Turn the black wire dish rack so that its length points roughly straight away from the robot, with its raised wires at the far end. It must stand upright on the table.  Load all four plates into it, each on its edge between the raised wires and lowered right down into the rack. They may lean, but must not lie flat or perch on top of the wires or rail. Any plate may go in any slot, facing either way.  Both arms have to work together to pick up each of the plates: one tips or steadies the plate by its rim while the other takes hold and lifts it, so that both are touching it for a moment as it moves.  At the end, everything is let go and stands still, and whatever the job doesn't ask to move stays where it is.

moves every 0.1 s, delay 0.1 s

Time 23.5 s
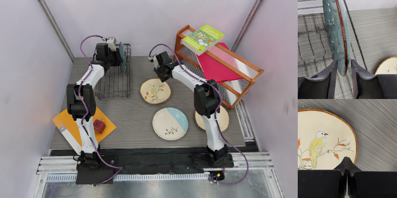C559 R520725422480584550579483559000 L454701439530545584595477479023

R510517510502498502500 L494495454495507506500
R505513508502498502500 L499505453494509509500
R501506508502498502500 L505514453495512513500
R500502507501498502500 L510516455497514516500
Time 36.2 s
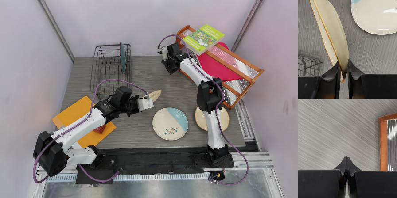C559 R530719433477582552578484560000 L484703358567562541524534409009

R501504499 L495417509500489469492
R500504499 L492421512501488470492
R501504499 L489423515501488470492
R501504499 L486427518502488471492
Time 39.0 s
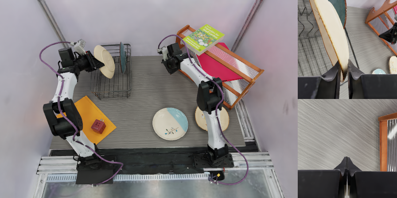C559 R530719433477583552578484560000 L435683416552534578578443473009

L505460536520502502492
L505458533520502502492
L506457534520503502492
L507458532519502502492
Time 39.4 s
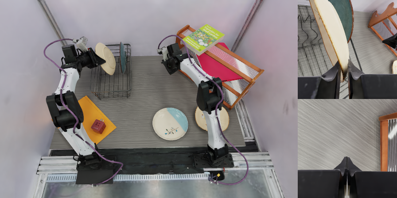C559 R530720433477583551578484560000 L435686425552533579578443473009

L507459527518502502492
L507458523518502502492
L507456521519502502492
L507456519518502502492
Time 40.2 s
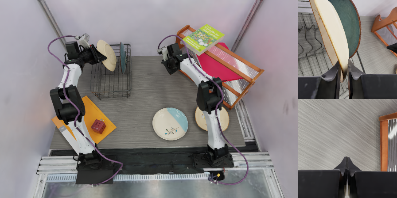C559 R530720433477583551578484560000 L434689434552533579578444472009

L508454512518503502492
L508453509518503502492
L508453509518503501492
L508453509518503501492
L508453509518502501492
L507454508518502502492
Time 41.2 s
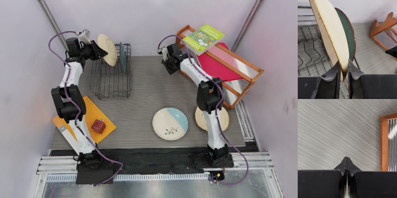C559 R530720433477583551578484560000 L436683438553526581578447466009

L500483498506501501492
L499489497503500500492
L499495498
L498502500
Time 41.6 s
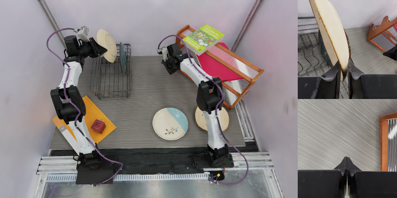C559 R530720433477583551578484560000 L437677438554520582578450461009

L498507501
L498510501
L499510501
L499510501
L499510501
L498509501
L499509501
L496514502
L494517502497501500492
L492519503
L492522503497501500492
L492523503497502500492
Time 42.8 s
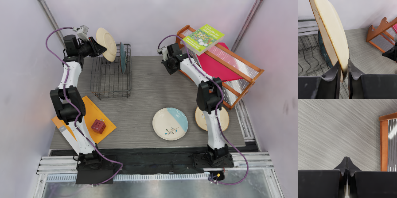C559 R530720433477583551578484560000 L436676438554519582578451461009

L494526503497502500492
L496528503497502500492
L498529503498502500492
L499526503
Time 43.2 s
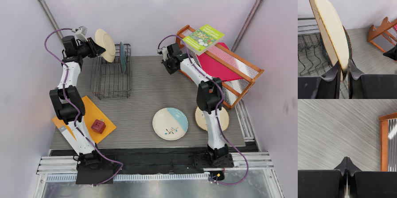C559 R530720433477583551578484560000 L435678438553520582578450462009

L499522504
L499518504
L499516504
L499516504
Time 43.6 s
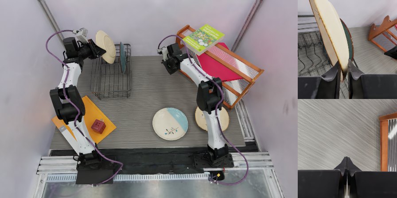C559 R530720433477583551578484560000 L435680438553520582578449462009

L499517503
L499516502
L499513501
L499506500
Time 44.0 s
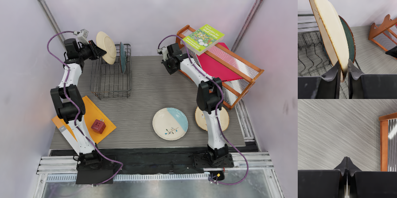C559 R530720433477583551578484560000 L435684438555521581577449462009

hold
L500495500
L500499500
L500504499
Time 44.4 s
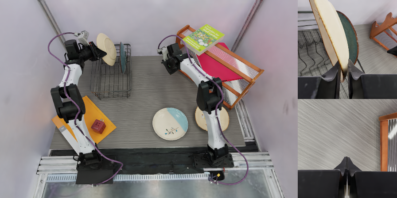C559 R530720433477583551578484560000 L434685439555521581577449461009

L500510501499501500492
L500516501
L500518503497501500492
L499521504496501500492
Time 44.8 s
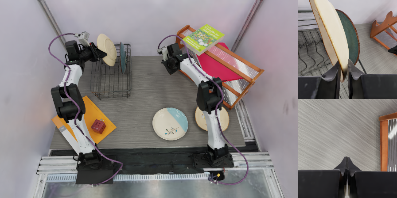C559 R530720433477583551578484560000 L434688439556521580577449460009

L497522503495501500492
L494520503495501499492
L492517502496501498492
L492514501496501498492
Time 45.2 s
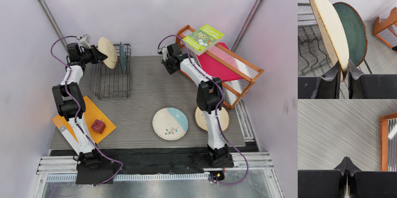C559 R530720433477583551578484560000 L433694440556524579576448461009

L494515501496501500492
L498518502496500501492
L502519502496500505492
L504520501495499507492
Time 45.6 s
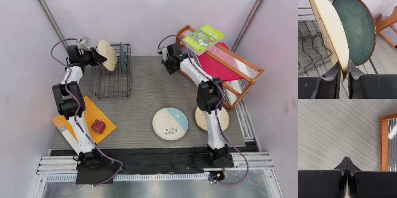C559 R530720433477583551578484560000 L432699440557526578576447462009

L510519501495498511492
L511518501496496514492
L509515502496496513492
L509513501496496513492
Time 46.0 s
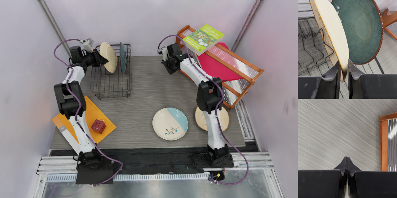C559 R530720433477583551578484560000 L434703440555531577579453462009

L507511499496497512492
L506509499496496512492
L505506499497497510492
L505504499497497510492
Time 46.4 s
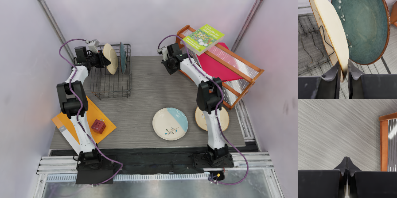C559 R530720433477583551578484560000 L436707440552537577584460463009

L505503499498497509492
L506502499498497510492
L506501499498497509492
L504500499497497507492
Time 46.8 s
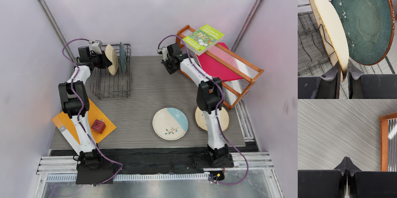C559 R530720433477583551578484560000 L438709441549541577587466463009

L501499497497497505492
L500498497496497504492
L499498496496497503492
L499498496496497503492
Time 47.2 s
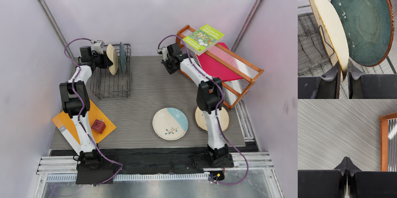C559 R530720433477583551578484560000 L439709441548541577587469462009

L499498496496497503492
L499498496496497503492
L498498496496497502492
L497499496497498501492
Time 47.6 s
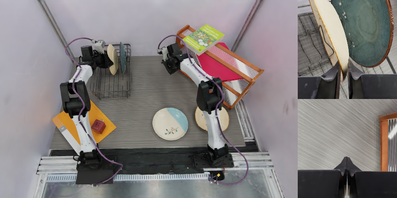C559 R530720433477583551578484560000 L440709441546544577589471464009

L497499496
L498499496
L499499496
L499500496
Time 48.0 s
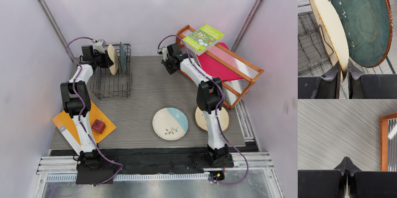C559 R530720433477583551578484560000 L440709441545545577589471465009

L499500497
L499501498
hold
hold
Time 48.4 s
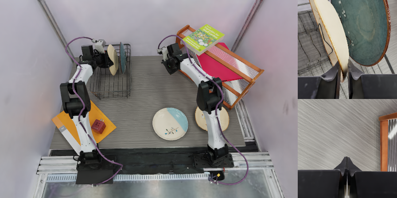C559 R530720433477583551578484560000 L440708440545545577589471465009

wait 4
R501500496499501501538 L500501500500500499516
R502500493498502501538 L500502500500500499516
R505501483496504503531 L499500497500500499514
R508501473494506505500 L499505495
R511499460491509507500 L497509489496500499500
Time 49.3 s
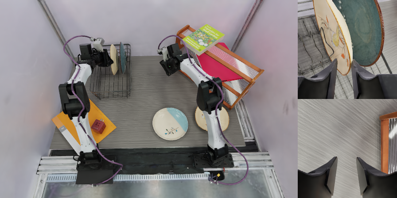C559 R531723430478585548579486560037 L439703440545542579589473464023

R511489457492511510500 L494512482495500499500
R511480457493513512500 L489510474494501499500
R513480457493513513500 L486506469494501499500
R513486455492514513500 L489504466494502501500
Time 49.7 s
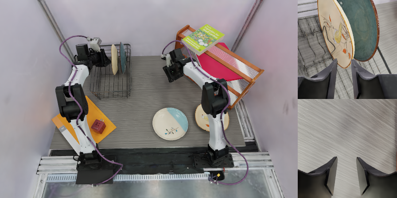C559 R534723419478588542584495554037 L435700436543541580590473465023

R513492453490513512500 L496507462493503502500
R513495452490513512500 L511514459492505505500
R512496452490513512500 L520520459491506508500
R512497451490513512500 L529526460490506511500
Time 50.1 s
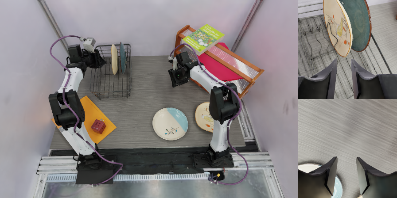C559 R539721406475589537590507544037 L432692427542539582591477465023

R512496452490514512500 L533529462490506514500
R511498452490514512500 L538532462490506516500
R511499452489514512500 L536533462490504517500
R512501450489513512500 L532534463491503518500
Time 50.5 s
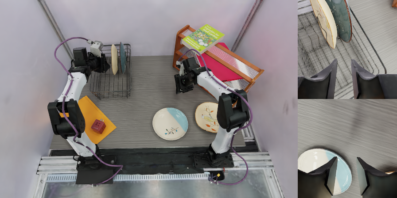C559 R545721391471590532593519530037 L443689415542544579590490458023

R511502450489513512500 L530534464491502518500
R512504448488513512500 L529535465491502519500
R511504448488513512500 L529536466491502519500
R510505448488514512500 L528538466491502520500
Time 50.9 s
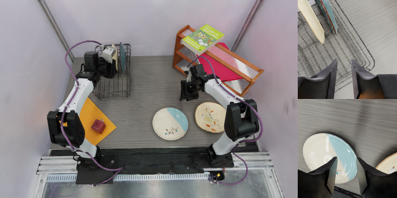C559 R549721379467590529594529518037 L452688406539548579589502455023

R510506447487514511500 L527538466491501520500
R508508447487514512500 L525538466492501521500
R508510447487513512500 L524538466492501521500
R507514447486514512500 L524539466493501521500
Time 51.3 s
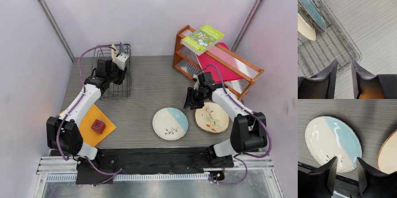C559 R553722364462589526592539501037 L465689395536552578585517450023

R505516447485514512500 L523539466493501522500
R502520449485515513500 L523539466494501523500
R500524450485515514500 L521538465495501523500
R498525454485514513500 L519538465496501524500
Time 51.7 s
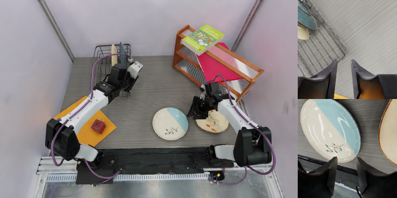C559 R556726353458588523588545487037 L474691387533555577580527446023

R496524461487513513500 L518538464497501524500
R495518472490510511500 L517536464498501524500
R495514480492508509500 L516536464499501525500
R494508488495505507500 L514536464499500525500
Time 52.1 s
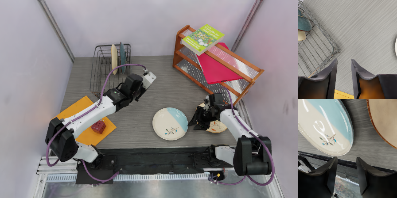C559 R557733341453586519581550470037 L485694375530557577570541442023

R494505491497503505500 L513537464500500525500
R495504492497502504500 L512540464500500526500
R496504492497502504500 L512543464501500526500
R496504491497501503500 L511544463502500527500
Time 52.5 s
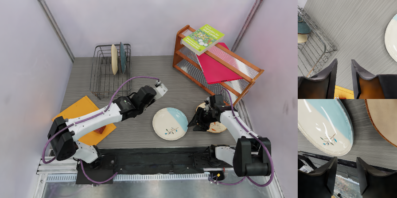C559 R556733342452586519580552469037 L493695366528556578562551440023

R496505491497501503500 L510542463503500527500
R497504492497501503500 L509541463505500526500
R498502495 L509539464506501526500
R499500498 L509536466508501525500
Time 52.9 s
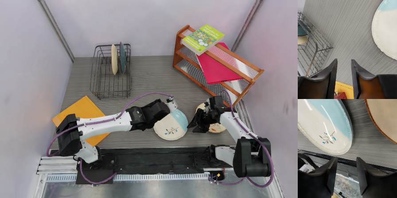C559 R555734339450585518578553467037 L501701352525557578547563439023

L509533466509501524500
L510531467510502524500
L511529467512502523500
L510529468513503523500
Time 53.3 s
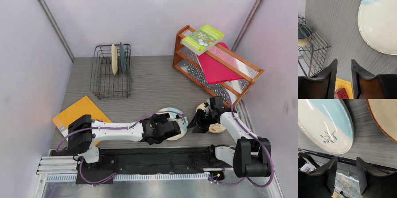C559 R555734339449584518577553466037 L507707342523556580535572440023

L509531468514504523500
L508532469515504523500
L508531469516505523500
L502524480513502519500
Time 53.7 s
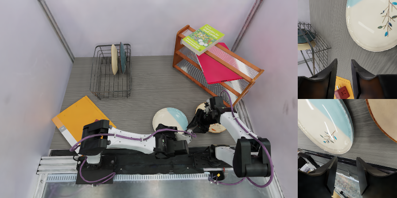C559 R555734339449584518577554466037 L515714330523552582519581444023

L499523482514502518500
L497521486514502517500
L500522484514503517500
L497521487512503517500
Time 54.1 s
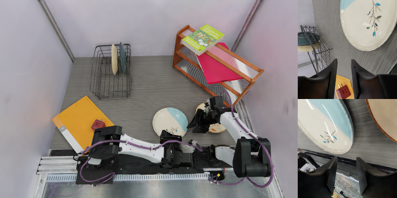C559 R555734339449584518577554466037 L518717326522549584512584448023

L496519489512503516500
L495515492512502515500
L496515492512502514500
L495517492512502514500
